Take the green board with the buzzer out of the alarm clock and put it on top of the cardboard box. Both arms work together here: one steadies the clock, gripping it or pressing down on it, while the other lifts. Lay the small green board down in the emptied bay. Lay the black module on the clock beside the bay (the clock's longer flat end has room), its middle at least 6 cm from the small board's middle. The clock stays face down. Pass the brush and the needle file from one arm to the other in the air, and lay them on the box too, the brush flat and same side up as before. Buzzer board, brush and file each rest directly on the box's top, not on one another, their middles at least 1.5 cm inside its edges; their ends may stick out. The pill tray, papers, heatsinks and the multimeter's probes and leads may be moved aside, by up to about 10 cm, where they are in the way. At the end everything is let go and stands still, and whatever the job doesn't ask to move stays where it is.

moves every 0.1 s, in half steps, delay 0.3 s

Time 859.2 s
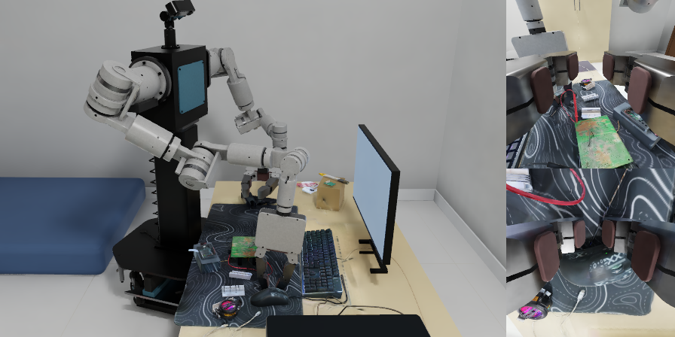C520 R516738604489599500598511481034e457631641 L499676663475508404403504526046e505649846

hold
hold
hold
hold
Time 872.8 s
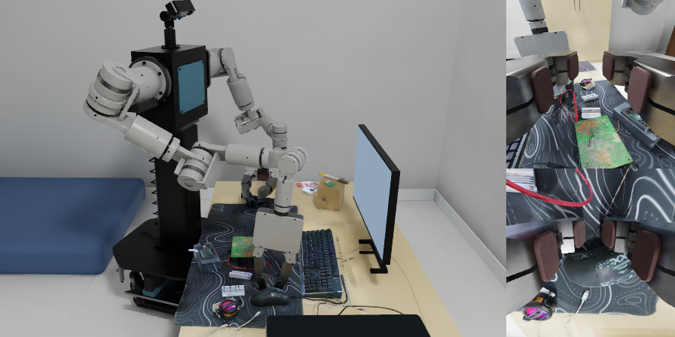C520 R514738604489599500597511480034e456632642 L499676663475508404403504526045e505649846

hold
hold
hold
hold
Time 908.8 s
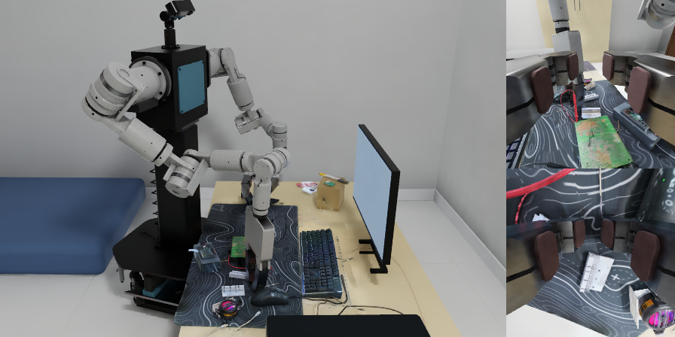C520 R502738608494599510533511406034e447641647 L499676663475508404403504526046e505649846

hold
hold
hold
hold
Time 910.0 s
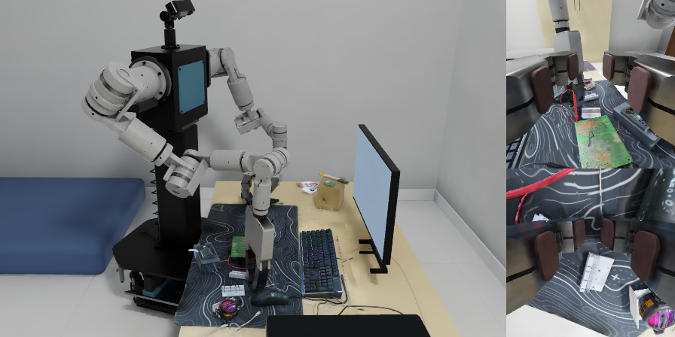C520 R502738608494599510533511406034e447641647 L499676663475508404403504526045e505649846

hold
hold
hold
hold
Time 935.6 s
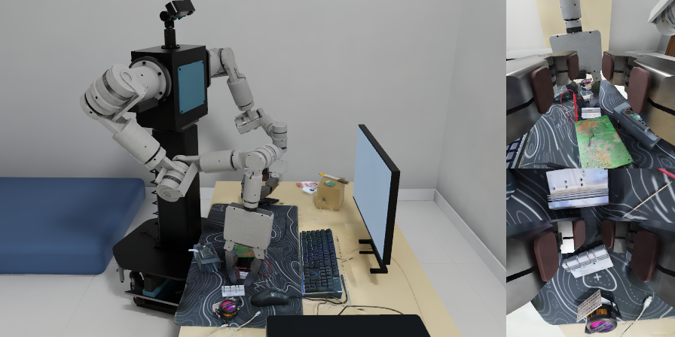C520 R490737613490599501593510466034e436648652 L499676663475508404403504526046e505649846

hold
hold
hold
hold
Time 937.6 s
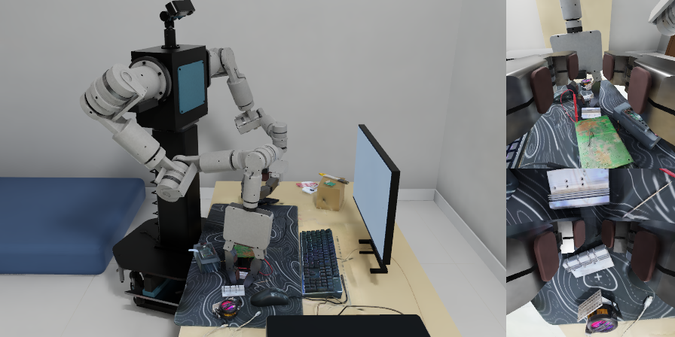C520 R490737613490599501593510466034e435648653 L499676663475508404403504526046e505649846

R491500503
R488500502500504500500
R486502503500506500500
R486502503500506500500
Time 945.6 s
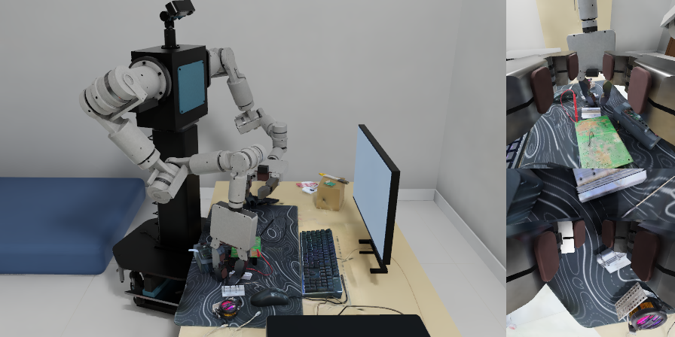C520 R478737614490599503585511448034e428651656 L499676663475508404403504526045e505649846

hold
hold
hold
hold
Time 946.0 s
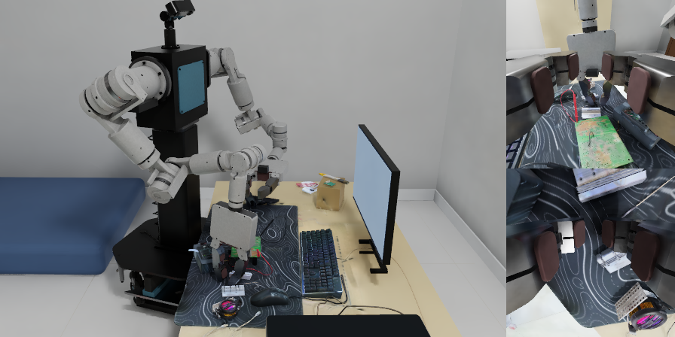C520 R478737614490599503585511448034e428651656 L499676663475508404403504526045e505649846

hold
hold
hold
hold
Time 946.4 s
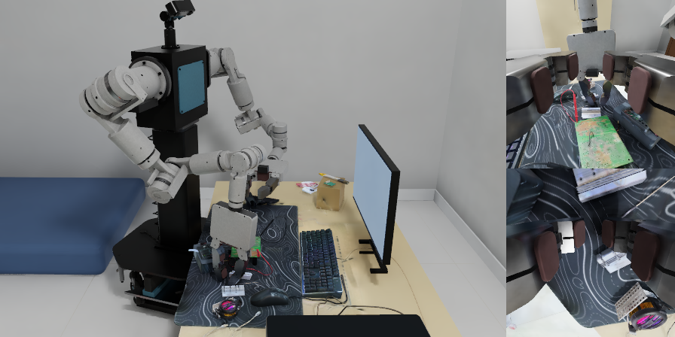C520 R478737614490599503585511448034e428651656 L499676663475508404403504526045e505649846

hold
hold
hold
R496502501
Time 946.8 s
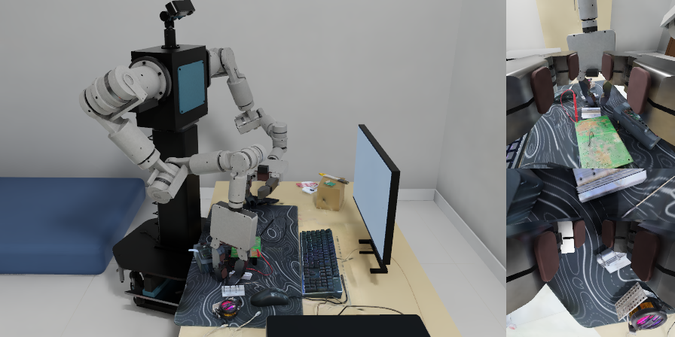C520 R478737614490599503585511448034e428651656 L499676663475508404403504526045e505649846

R494502500500504500500
R492500501
R492500501500504500500e490508491
R492500501e490510491
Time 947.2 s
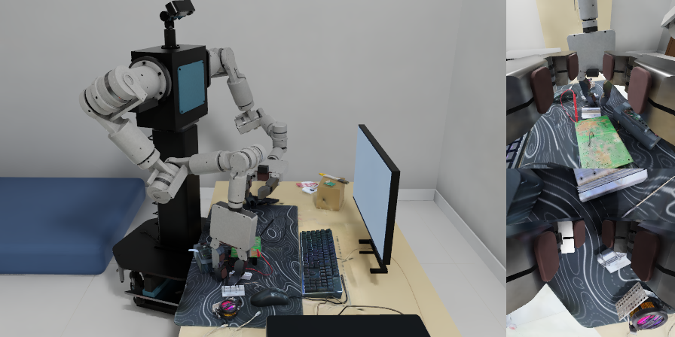C520 R478737614490599503584510447034e428651656 L499676663475508404403504526046e505649846

R490500497500504500500
R492500501
R492500501500504500500
R492500501
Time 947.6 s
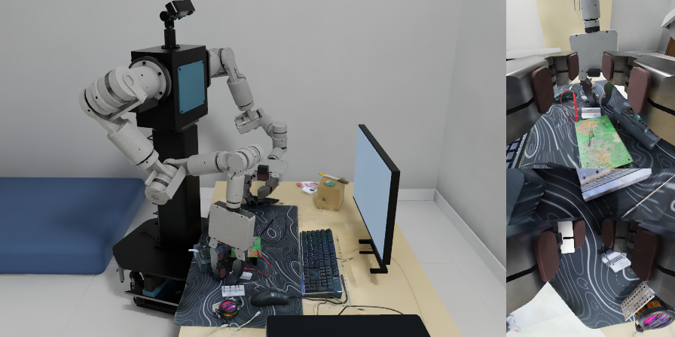C520 R476737614490599504583510445034e426652656 L499676663475508404403504526045e505649846

R491500499
R491500499500502500500
R491500499
R491502499500502500500
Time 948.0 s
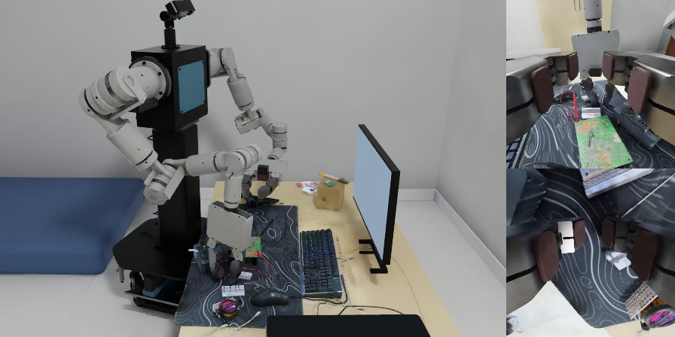C520 R475737614490599504582510443034e425653656 L499676663475508404403504526046e505649846

R492502501
R492500501500502500500
R492500501
R491500499500504500500e491506493
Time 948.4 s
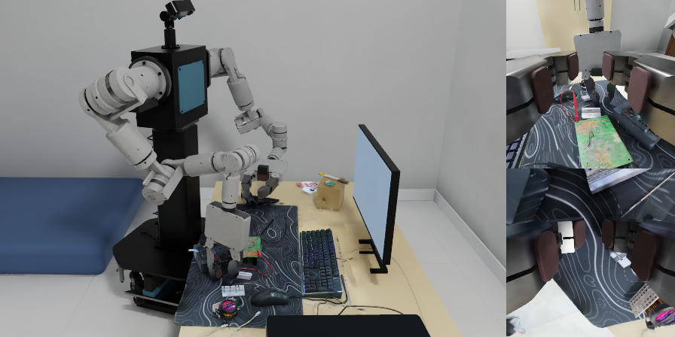C520 R473737614490599504581510442034e424653656 L499676663475508404403504526045e505649846

R491500499e491508493
R490500497
R491500499
R492500501500502500500
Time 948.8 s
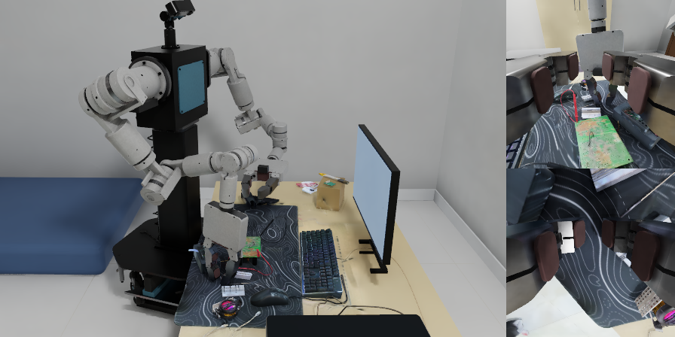C520 R471737614490599504580510440034e423654657 L499676663475508404403504526046e505649846

R492500501
R496500499
hold
hold
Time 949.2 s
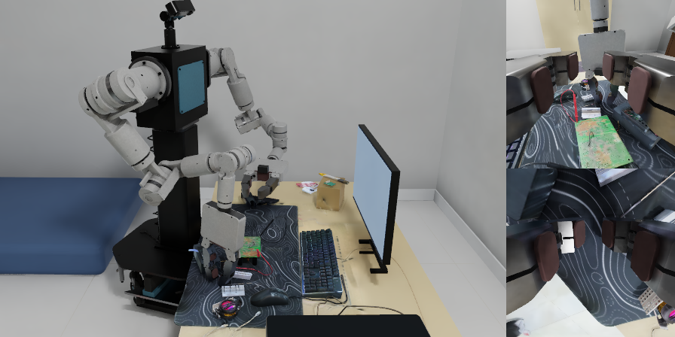C520 R469737614491599504579510439034e421655656 L499676663475508404403504526045e505649846

hold
hold
hold
hold
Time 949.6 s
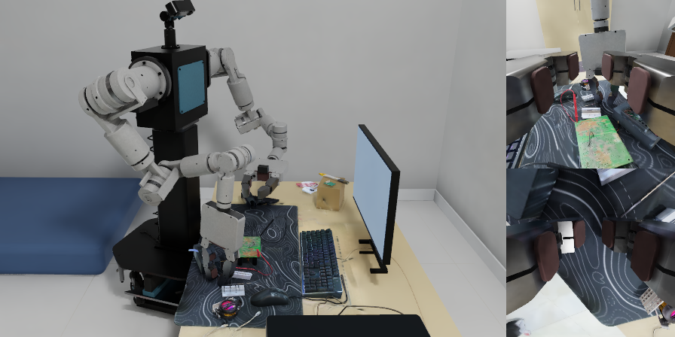C520 R469737614491599504579510439034e421655657 L499676663475508404403504526045e505649846

hold
hold
hold
hold
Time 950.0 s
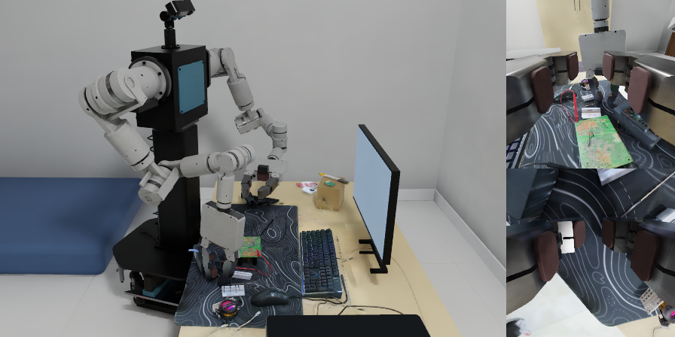C520 R469737614491599504579510439034e421655657 L499676663475508404403504526045e505649846

hold
hold
hold
hold
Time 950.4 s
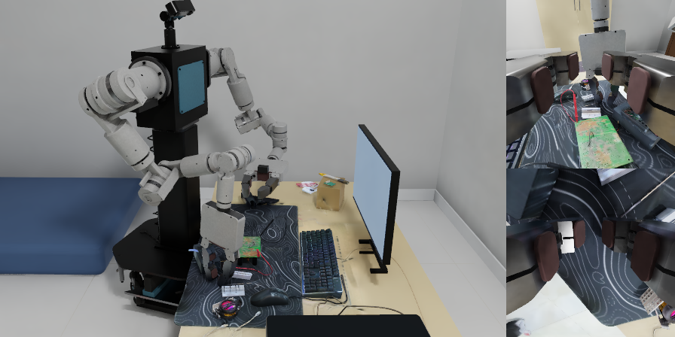C520 R469737614491599504579510439034e421655657 L499676663475508404403504526045e505649846

hold
hold
hold
hold
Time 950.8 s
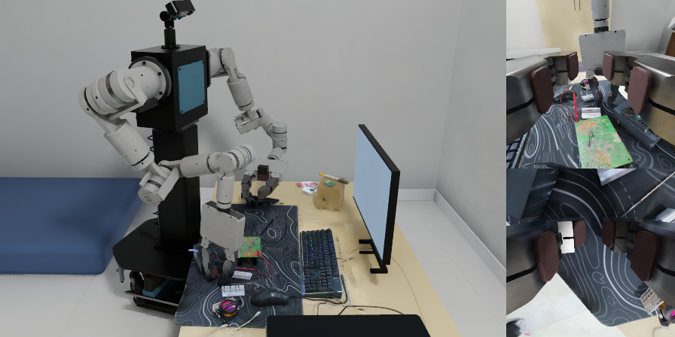C520 R469737614491599504579510439034e421655657 L499676663475508404403504526046e505649846

hold
hold
hold
hold
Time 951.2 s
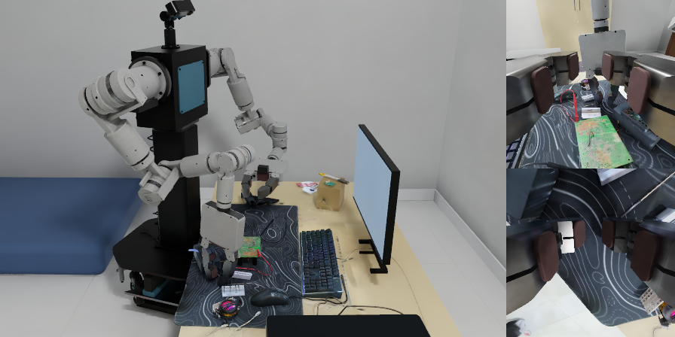C520 R469737614491599504579510439034e421655657 L499676663475508404403504526045e505649846

hold
hold
hold
hold
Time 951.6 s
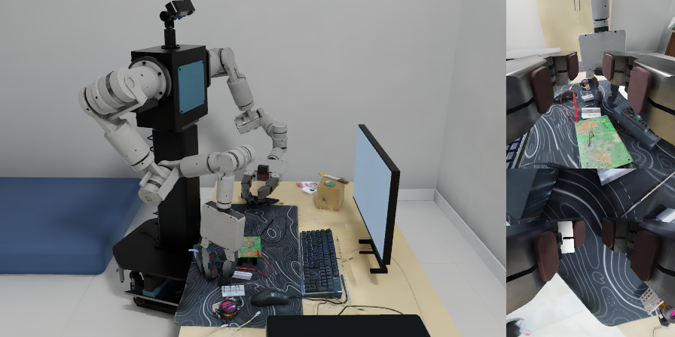C520 R469737614491599504579510439034e421655657 L499676663475508404403504526046e505649846

hold
hold
hold
hold
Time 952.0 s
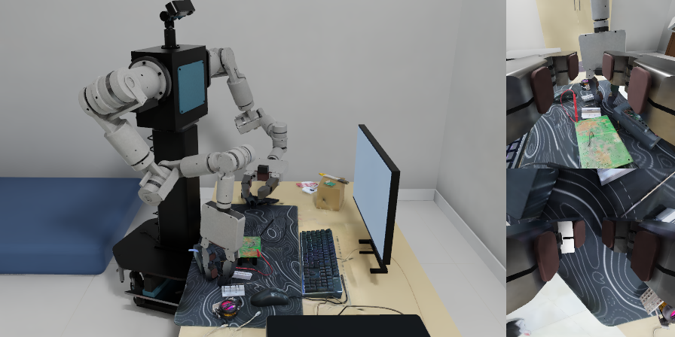C520 R469737614491599504579510439034e421655657 L499676663475508404403504526045e505649846

hold
hold
hold
hold
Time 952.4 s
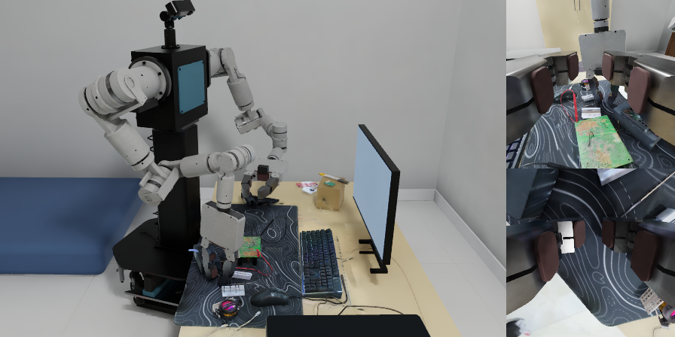C520 R469737614491599504579510439034e421655657 L499676663475508404403504526046e505649846

hold
hold
hold
hold
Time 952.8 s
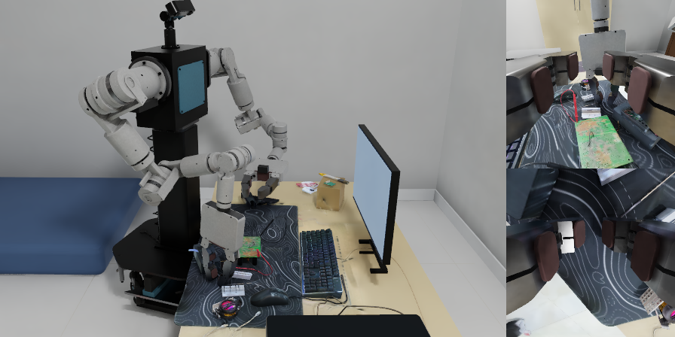C520 R469737614491599504579510439034e421655657 L499676663475508404403504526045e505649846

hold
hold
hold
hold
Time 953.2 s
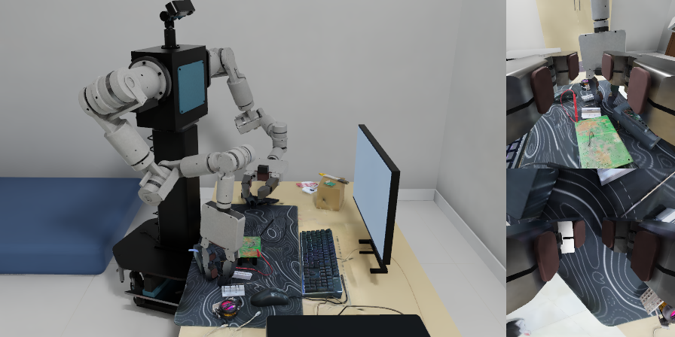C520 R469737614491599504579510439034e421655657 L499676663475508404403504526045e505649846

hold
hold
hold
R500498500
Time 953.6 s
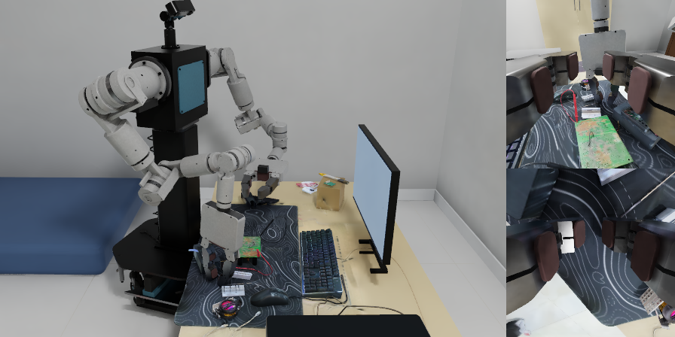C520 R469737614491599504579510439034e421655657 L499676663475508404403504526045e505649846

R500494500
R503494501
R504494501500498500500
R509496501500492500500
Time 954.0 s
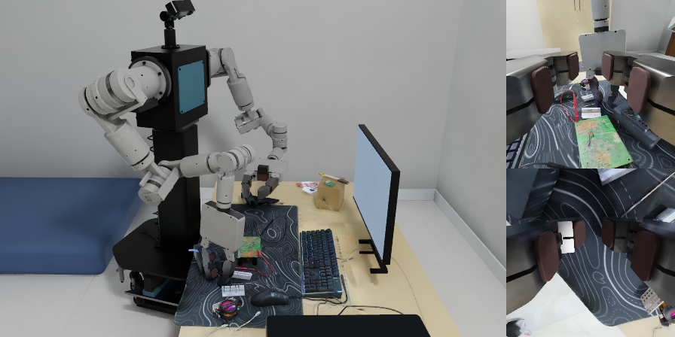C520 R469737614490599505579510439034e421655656 L499676663475508404403504526045e505649846

R513500502500486500500
R515500501500486500500
R515498501500486500500
R516498503500486500500
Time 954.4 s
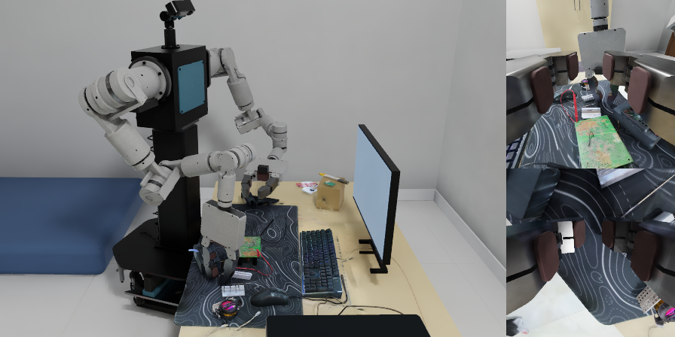C520 R470736614490599504581510442034e422654656 L499676663475508404403504526046e505649846

R516500503500486500500
R511502500500492500500
R506504500
R502504499
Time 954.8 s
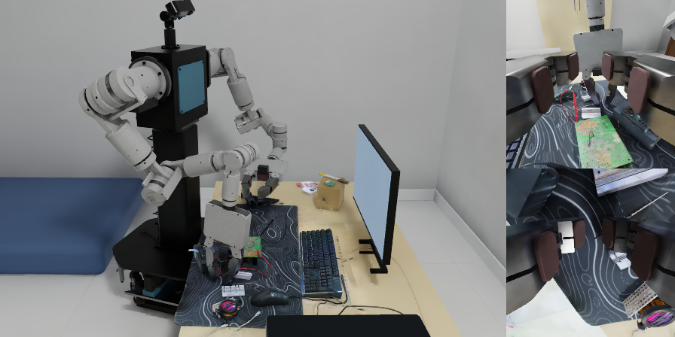C520 R473736615490599503587511451034e423654655 L499676663475508404403504526045e505649846

R500504500
hold
R500502500
hold
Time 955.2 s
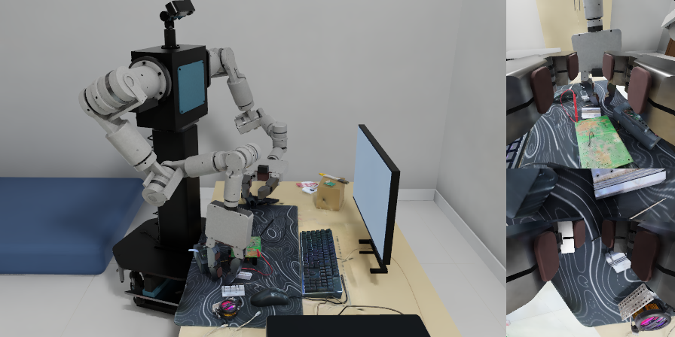C520 R474737615489599503588511453034e424654654 L499676663475508404403504526046e505649846

R500502500
hold
hold
hold
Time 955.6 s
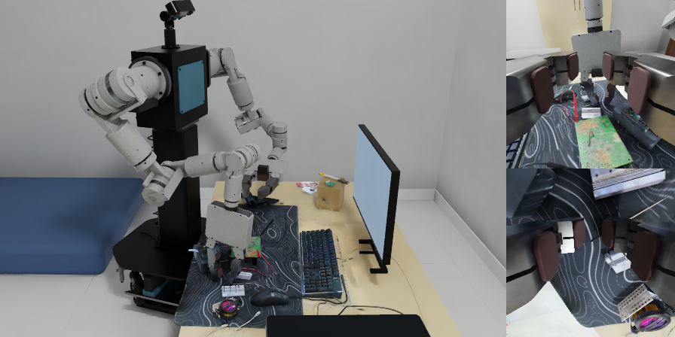C520 R474737615489599503588511453034e424654654 L499676663475508404403504526045e505649846

hold
hold
hold
hold
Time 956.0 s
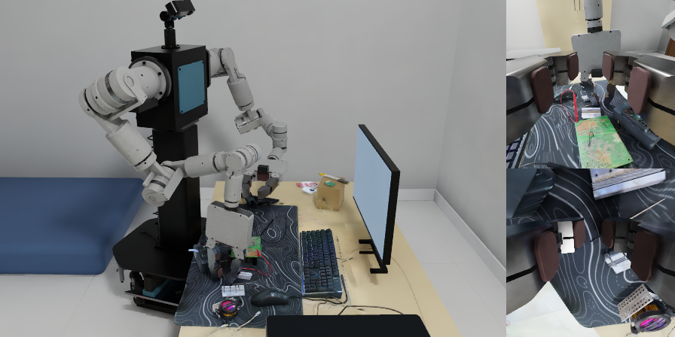C520 R474737615489599503588511453034e424654654 L499676663475508404403504526046e505649846

hold
hold
hold
hold
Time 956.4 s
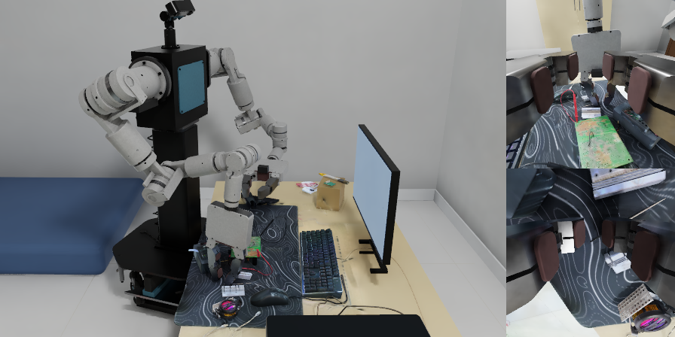C520 R474737615489599503588511453034e424654654 L499676663475508404403504526045e505649846

hold
hold
hold
hold
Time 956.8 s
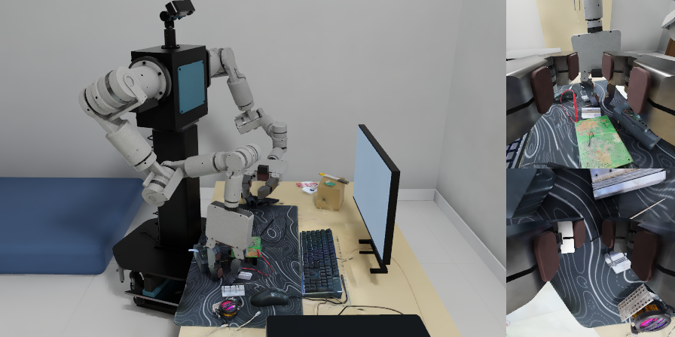C520 R474737615489599503588511453034e424654654 L499676663475508404403504526045e505649846

hold
hold
hold
hold
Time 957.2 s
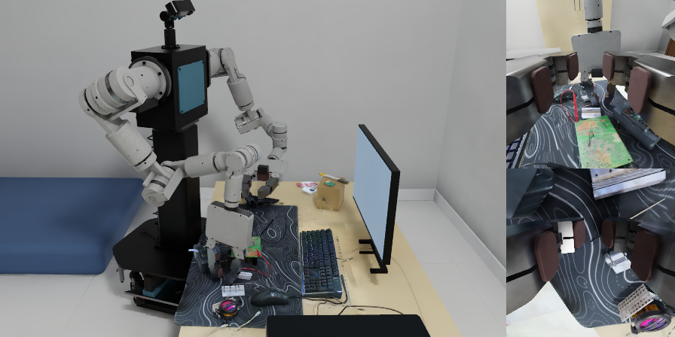C520 R474737615489599503588511453034e424654654 L499676663475508404403504526045e505649846

hold
hold
hold
hold
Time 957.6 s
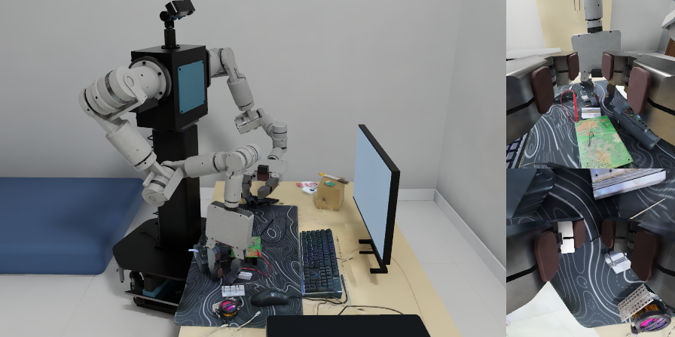C520 R474737615489599503588511453034e424654654 L499676663475508404403504526045e505649846

hold
hold
hold
hold
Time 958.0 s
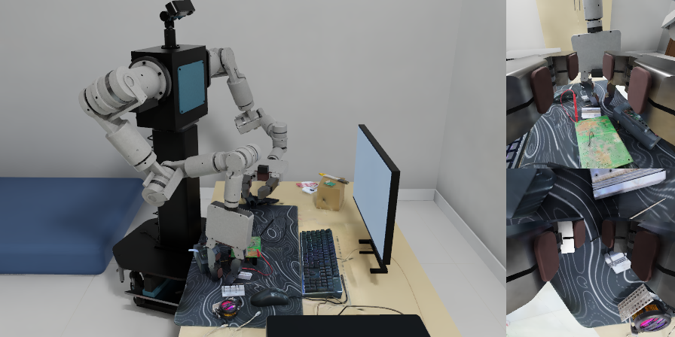C520 R474737615489599503588511453034e424654654 L499676663475508404403504526046e505649846

hold
hold
hold
hold
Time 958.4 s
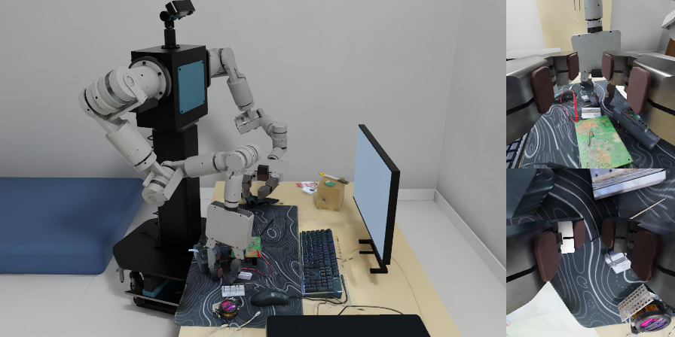C520 R474737615489599503588511453034e424654654 L499676663475508404403504526045e505649846

hold
hold
hold
hold
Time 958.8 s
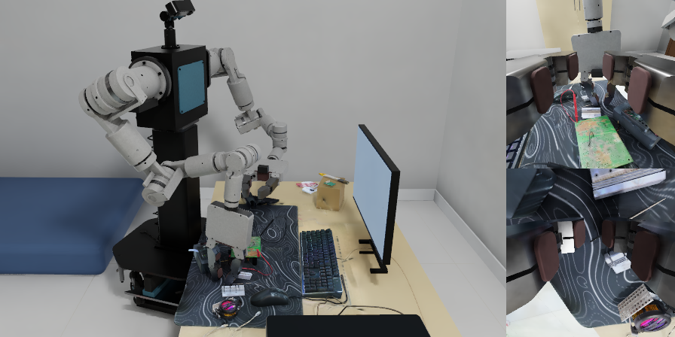C520 R474737615489599503588511453034e424654654 L499676663475508404403504526046e505649846

hold
hold
hold
hold
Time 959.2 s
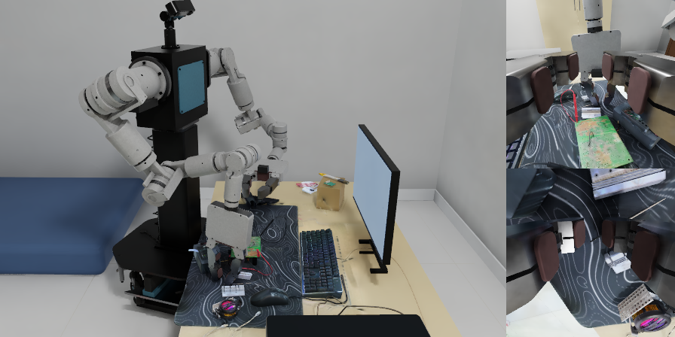C520 R474737615489599503588511453034e424654654 L499676663475508404403504526045e505649846

hold
hold
hold
hold
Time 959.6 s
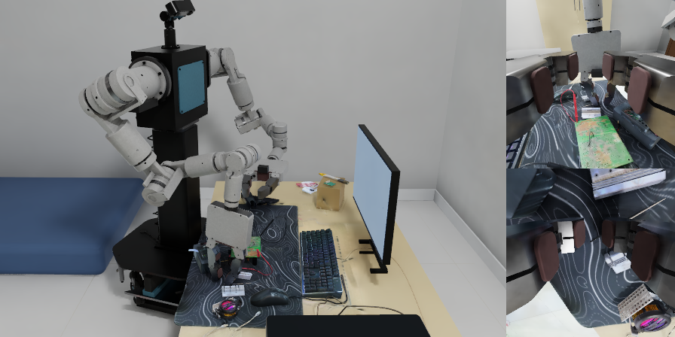C520 R474737615489599503588511453034e424654654 L499676663475508404403504526046e505649846

hold
hold
hold
hold
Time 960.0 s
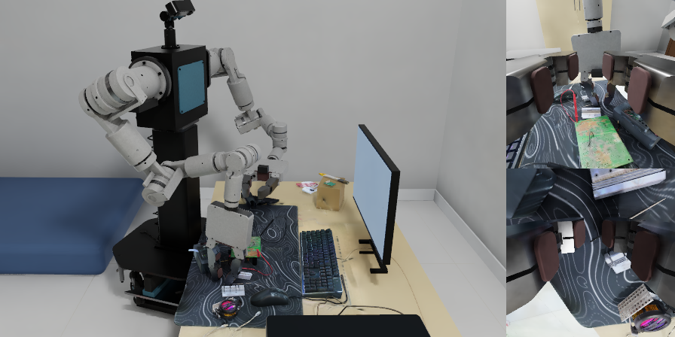C520 R474737615489599503588511453034e424654654 L499676663475508404403504526045e505649846

R497500499
R496500499
R494502500
R496502499
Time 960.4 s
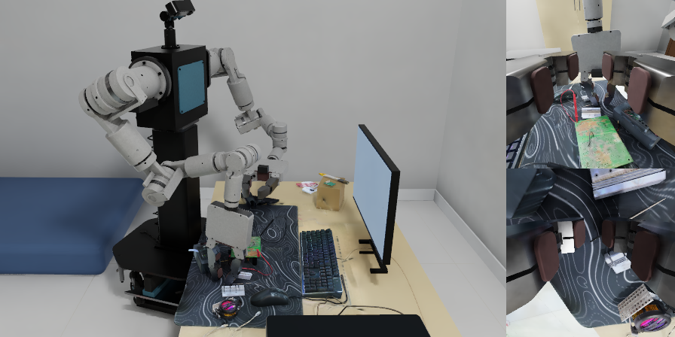C520 R474737615489599503588511453034e424654654 L499676663475508404403504526046e505649846

R493500498
R489500500
R489500500
R491500499
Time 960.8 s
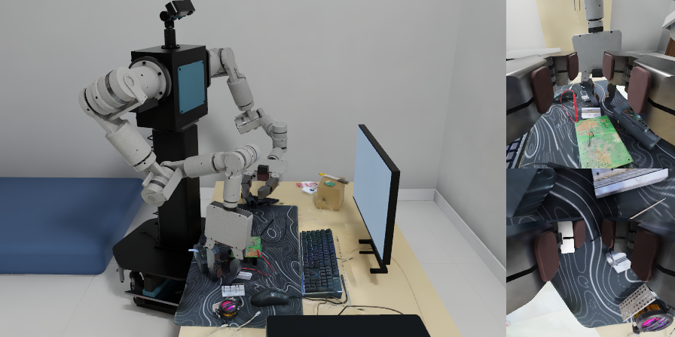C520 R473737615490599503588511453034e423655655 L499676663475508404403504526045e505649846

R491500499
R489500500
R489500500
R489500500500502500500
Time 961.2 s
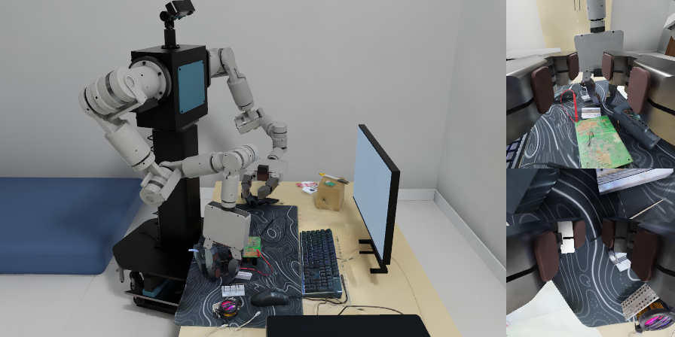C520 R472737615490599503588510453034e422655655 L499676663475508404403504526045e505649846

R491500499
R491502499
R489500500
R489500500
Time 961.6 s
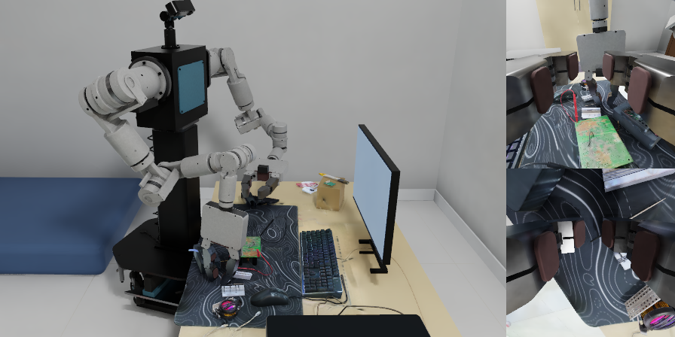C520 R470737615490599503588510453034e420655655 L499676663475508404403504526045e505649846

R489500500
R489500500
R491500499500502500500
R491500499
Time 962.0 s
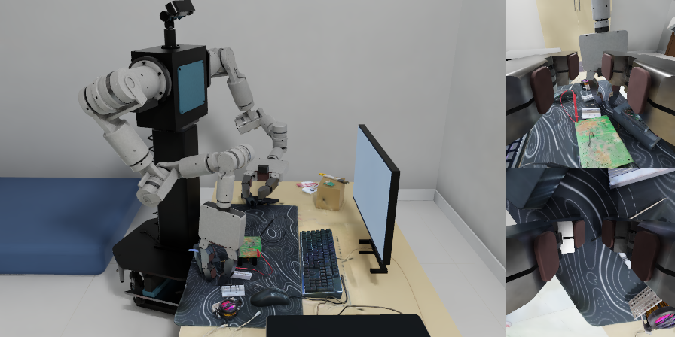C520 R468737615490599503587510452034e419656656 L499676663475508404403504526045e505649846

R489500500
R489502500
R489502500
R489500498
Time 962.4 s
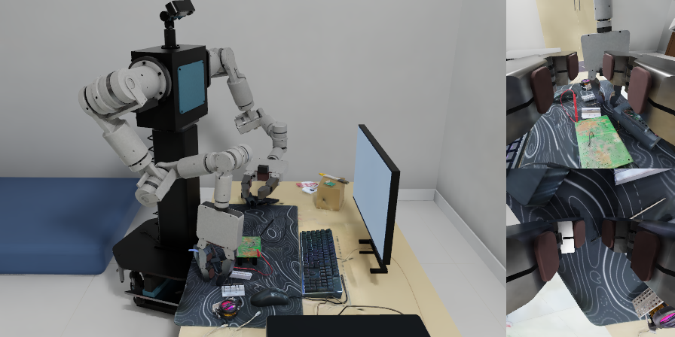C520 R467737614490599503587510452034e418656656 L499676663475508404403504526046e505649846

R493500498
hold
hold
hold
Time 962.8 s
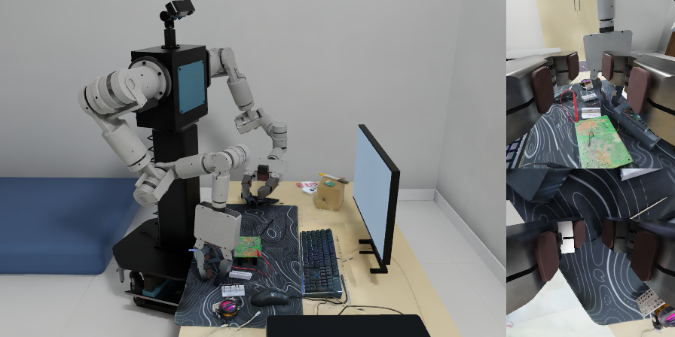C520 R465737614490599503587510452034e417657657 L499676663475508404403504526045e505649846

hold
hold
hold
hold
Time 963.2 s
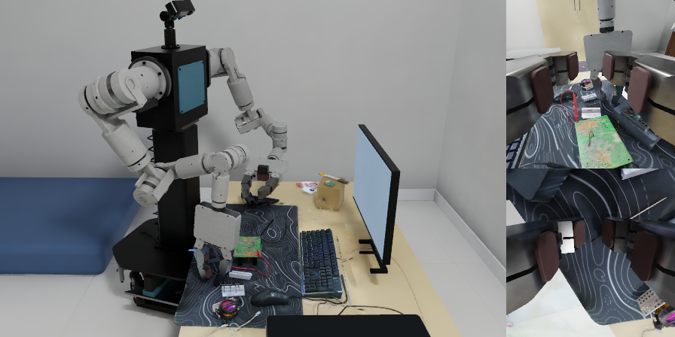C520 R465737614490599503587510452034e416657657 L499676663475508404403504526046e505649846

hold
hold
hold
hold
